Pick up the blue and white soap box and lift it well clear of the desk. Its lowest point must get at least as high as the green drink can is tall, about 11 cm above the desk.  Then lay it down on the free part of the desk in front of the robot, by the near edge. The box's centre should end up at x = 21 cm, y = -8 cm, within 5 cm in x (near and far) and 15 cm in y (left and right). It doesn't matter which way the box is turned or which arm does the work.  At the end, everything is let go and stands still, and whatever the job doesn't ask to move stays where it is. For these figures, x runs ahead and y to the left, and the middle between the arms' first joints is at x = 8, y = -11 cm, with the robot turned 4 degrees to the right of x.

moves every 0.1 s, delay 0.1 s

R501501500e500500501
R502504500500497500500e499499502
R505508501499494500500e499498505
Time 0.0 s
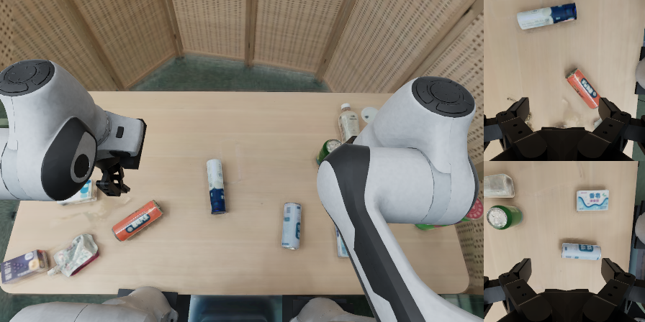C568 R557653291499600498495498400085e553568174 L434654300502600499495499400085e428568182

R508513501498490500500e498496508
R512520501498486499500e497494513
R516527501497482499500e496492517
R519534500496478499500e496491521
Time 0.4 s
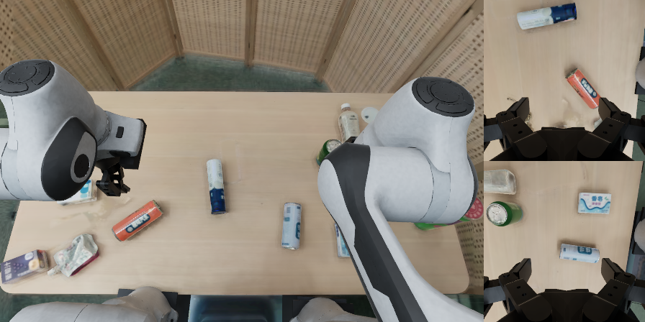C568 R558655292499600498504498400085e553567175 L434654300502600499495499400085e428568182

R522538498495475499500e496490524
R523541496495473499500e497489526
R524543495494470500500e497489528
R525545493494468500500e498490530
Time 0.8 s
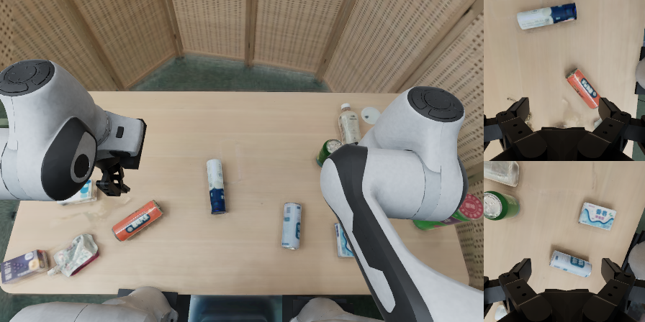C568 R563664291500600494527494404085e552565181 L434654300502600499495499400085e428568182

R525546491493467501500e499490532
R525547489493466502500e500490533
R524548486493465503500e501491534
R523548484493464504500e502492534
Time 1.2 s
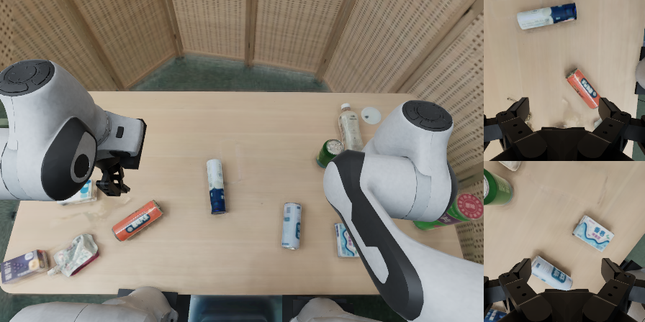C568 R569675289501599489556490418085e551563188 L434654300502600499495499400085e428568182

R522547482493464505500e503493533
R521545480493465505500e505494533
R519544479494465506500e506495532
R517542479494467506500e506495531
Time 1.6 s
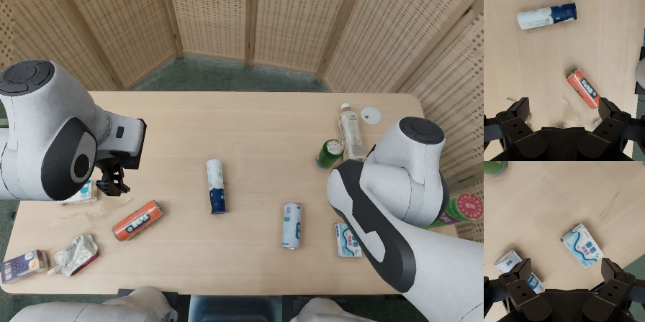C568 R574687284501599483581489443085e552561197 L434654300502600499495499400085e428568182

R515540478494468507500e507496530
R514537478495470507500e507497529
R512534479495472507500e507498526
R510530480496475507500e507499524
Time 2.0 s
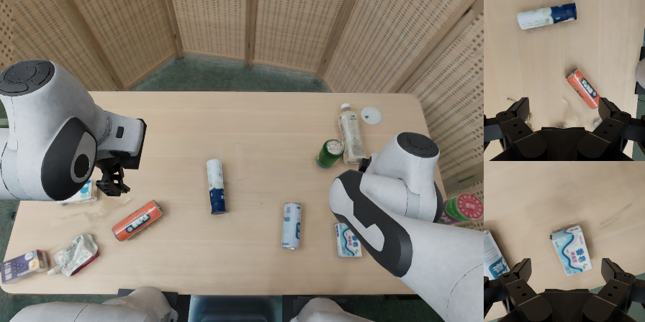C568 R578697279500598478595493470085e553560204 L434654300502600499495499400085e428568182

R509526481496478506500e507499521
R507523483497481505500e506499518
R506519486498485504500e506500515
R505515489498489503500e505500511
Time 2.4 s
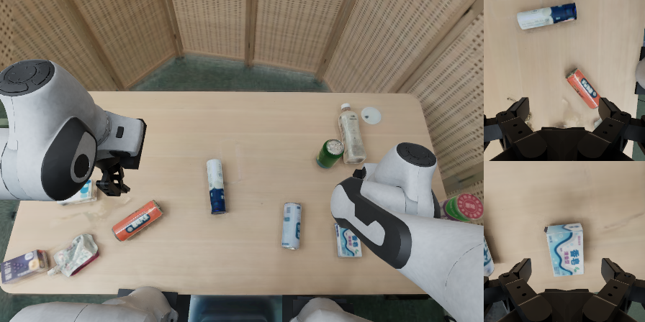C568 R580703274499597475599498490085e554559209 L434654300502600499495499400085e428568182

R504511492499493501500e504500508
R504508494499496501500
R503506495500497500500
R503506495
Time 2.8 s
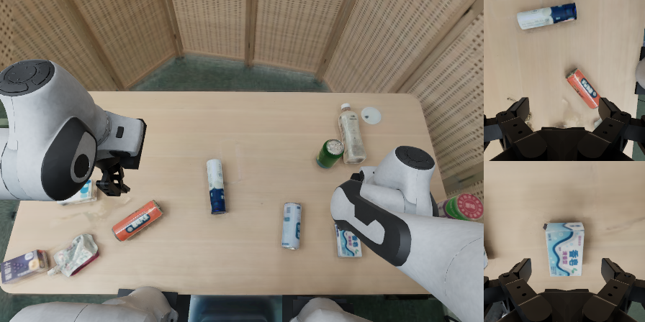C568 R580705273499597474600500496085e555559210 L434654300502600499495499400085e428568182

R503506495
R502505495
R502504496
R501502498
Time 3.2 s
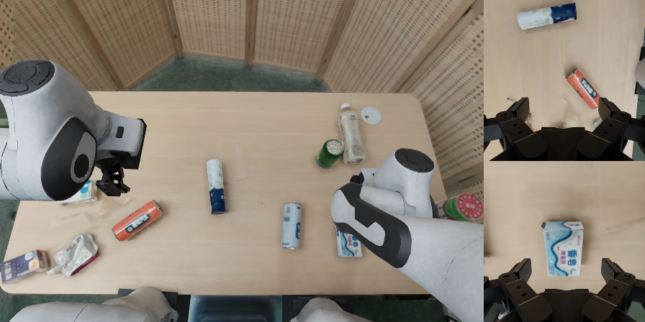C568 R580706272500597474600500498085e555559211 L434654300502600499495499400085e428568182

hold
hold
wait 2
R498509498
R495519496
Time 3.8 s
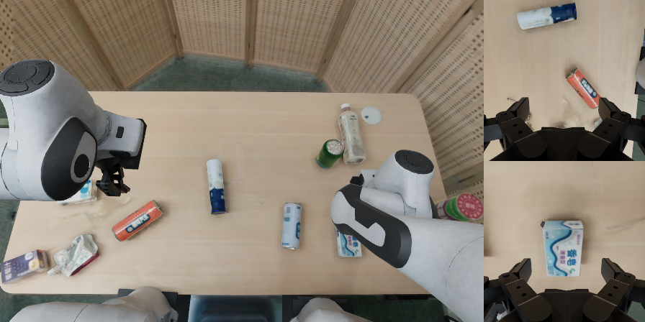C568 R581706272500597475600500498085e556559212 L434654300502600499495499400085e428568182

R494528493
R495532491498501500500
R496528492
R498524494498503500500
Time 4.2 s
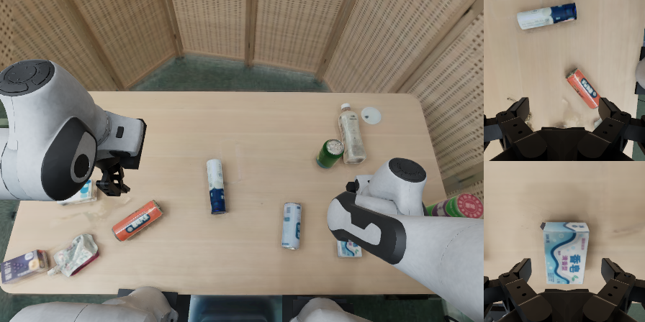C568 R580713270499597475600500499085e558560217 L434654300502600499495499400085e428568182

R498520496499503500500
R499517497
R499512498
R499510498
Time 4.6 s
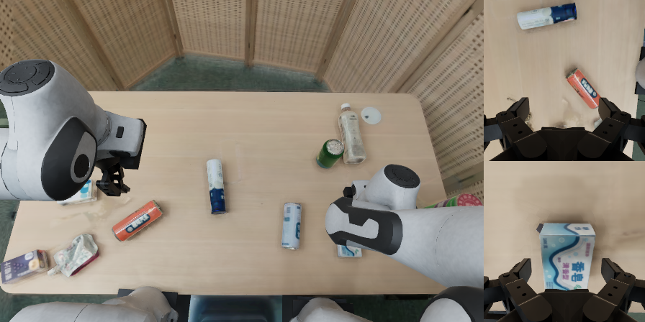C568 R579718269498597474600501499085e560561224 L434654300502600499495499400085e428568182

R499509499
R499509499
R499508498
R499508498
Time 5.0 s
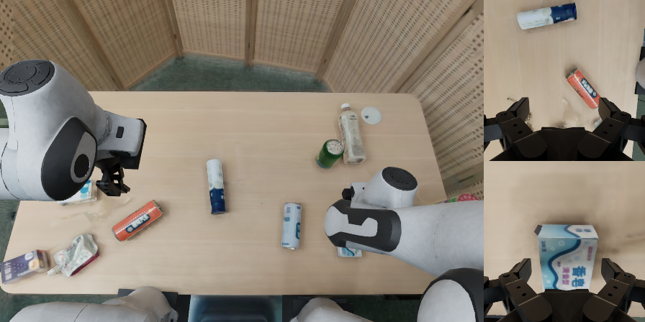C568 R579721268498597474600502499085e562561227 L434654300502600499495499400085e428568182

R499508498500503499500
R500506499500503498500
R500504499
R500502500
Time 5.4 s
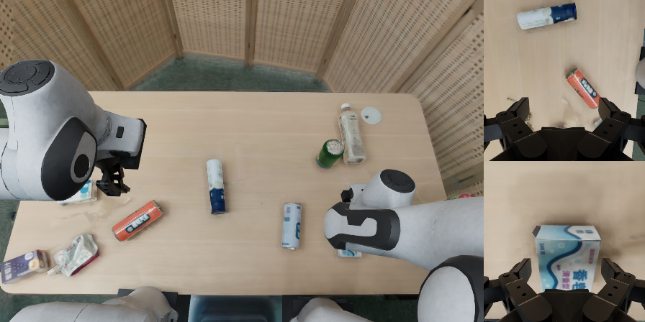C568 R579723268499597474600501499085e563562229 L434654300502600499495499400085e428568182

hold
hold
hold
hold
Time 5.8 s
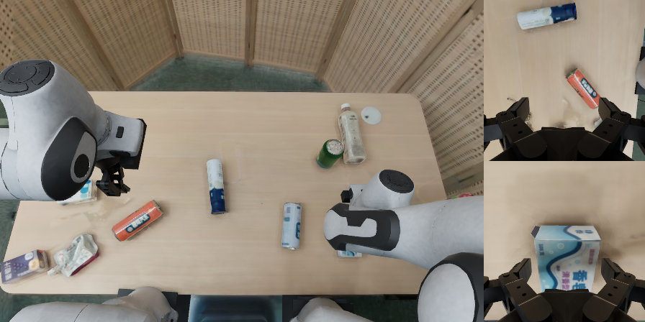C568 R579723267499597474600501498085e563562230 L434654300502600499495499400085e428568182

hold
hold
hold
hold
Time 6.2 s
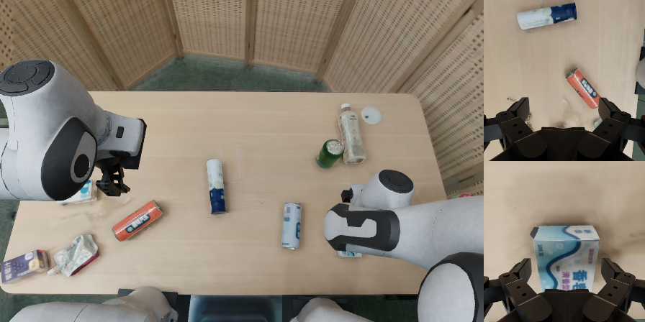C568 R579723267499597474600500496085e563562230 L434654300502600499495499400085e428568182

R499499500500499501460
R499497500500499501460
R499495500500499501460
R499493500500499501460
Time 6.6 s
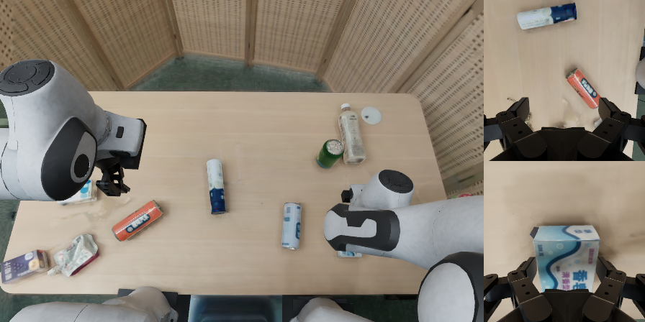C568 R579723267499597474600500496068e563562230 L434654300502600499495499400085e428568182

R499490500500499501460
R499487500500499501460
R499469500499499501460
R498451499499499501460
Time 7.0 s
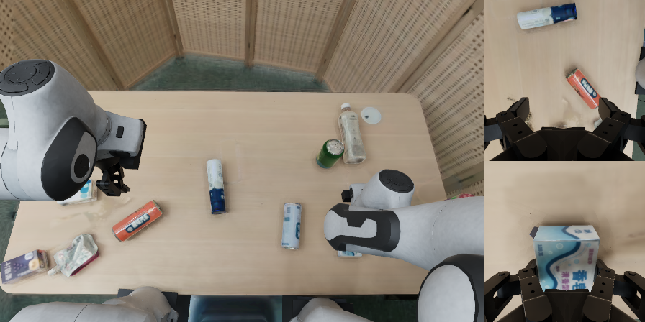C568 R579722268499597474600500496056e562562227 L434654300502600499495499400085e428568182

R493430501
R488415504
R486430504503499501490
R472432504503499502490
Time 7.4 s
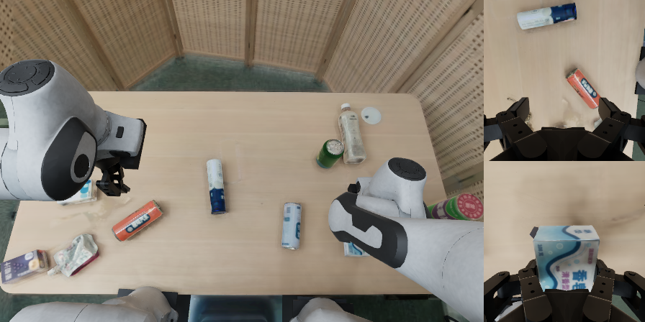C568 R580708268501596471600498496056e556560212 L434654300502600499495499400085e428568182

R459435502503499503490
R448447502501499503490
R444457504
R443467504
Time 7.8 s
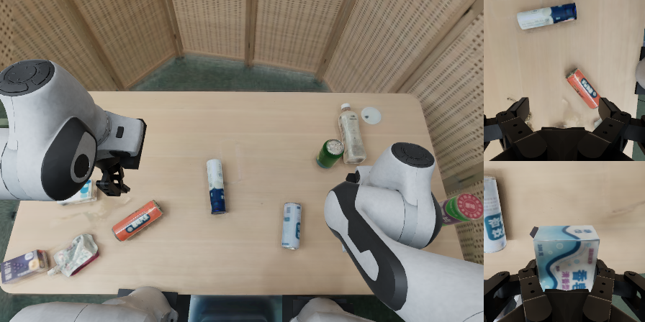C568 R572692270501596473600498496056e550562192 L434654300502600499495499400085e428568182

R454477501
R453484501
R451488502
R445490502
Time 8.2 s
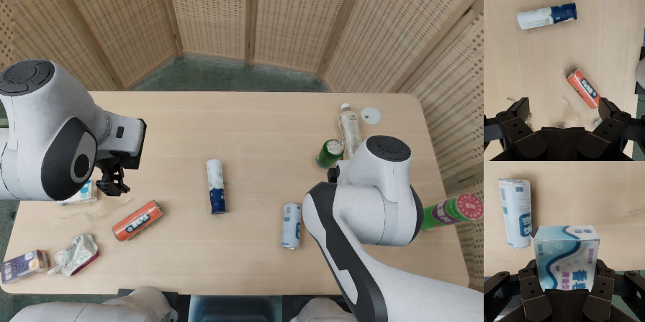C568 R560687271502597475600498497056e549564185 L434654300502600499495499400085e428568182

R452490502
R450491500
R448492498498501503490
R443493497498501503490
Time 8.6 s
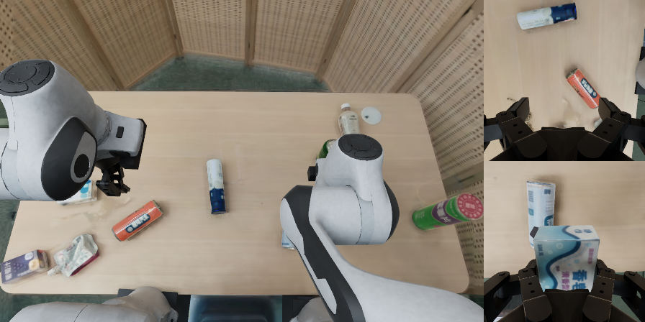C568 R548687272502597476600497497056e550564184 L434654300502600499495499400085e428568182

R451493497498500503490
R450494495497500502490
R448494493497500503490
R443495491497501503490
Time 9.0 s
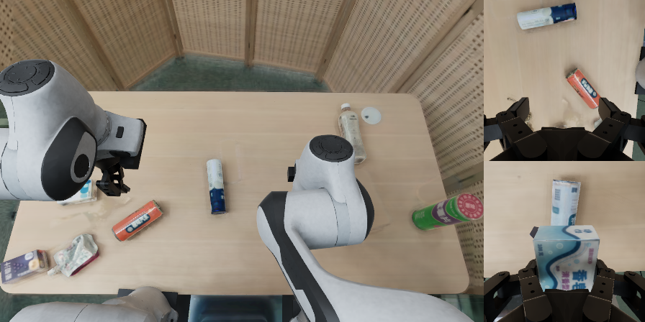C568 R536686272502597476600497497056e551564185 L434654300502600499495499400085e428568182

R450495492497501503490
R449495489498500503490
R448495487498500503490
R444495484498500503490
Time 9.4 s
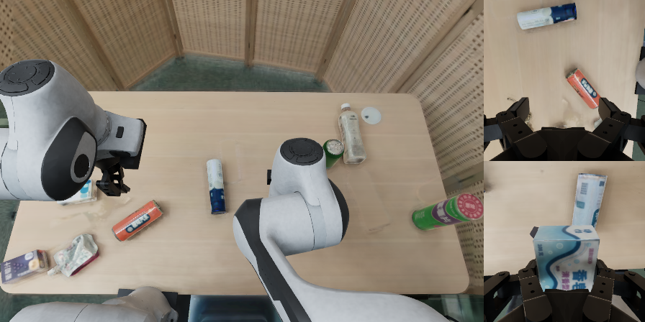C568 R524686270502597476600497496056e551563186 L434654300502600499495499400085e428568182

R452495486498500503490
R451496484498501503490
R450497482498501503490
R446497479498501503490
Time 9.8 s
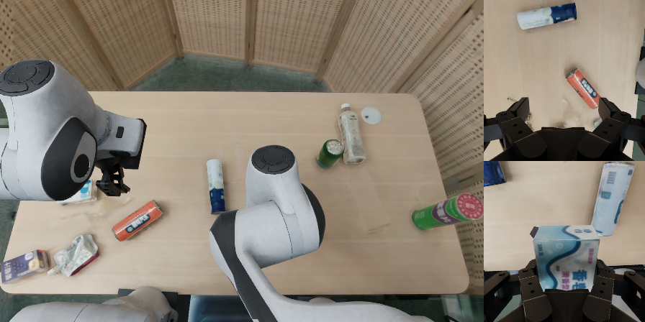C568 R512686266502597475600497496056e551563186 L434654300502600499495499400085e428568182

R453497481498500503490
R452501480498500503490
R452506480498501503490
R448510477498501503490
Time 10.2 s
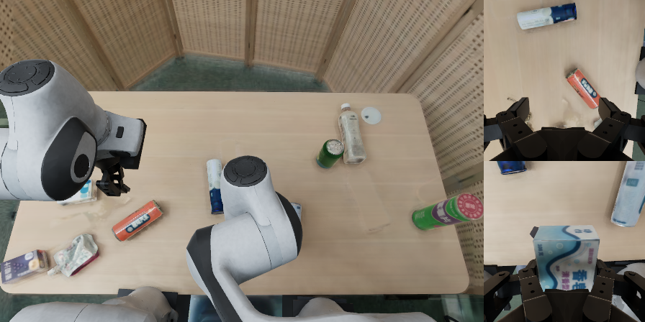C568 R501686261502597476600497496056e551563188 L434654300502600499495499400085e428568182

R455508480498500503490
R458516480497500503490
R461524482497501503490
R461531482497501503490
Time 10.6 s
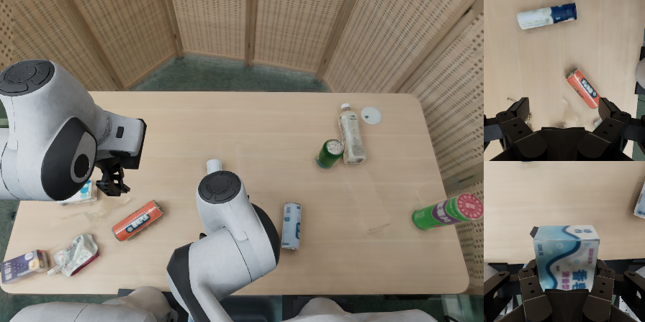C568 R491691257502597477600497496056e549562193 L434654300502600499495499400085e428568182

R466527483496501502490
R471532485496501502490
R475536488496501503490
R478541490496501503490
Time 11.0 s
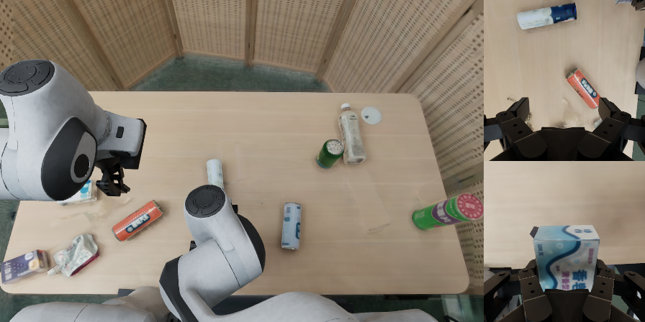C568 R485700254502597477600497496056e544561203 L434654300502600499495499400085e428568182

R483536491496501502490
R488535493496500501490
R491531496
R492527498
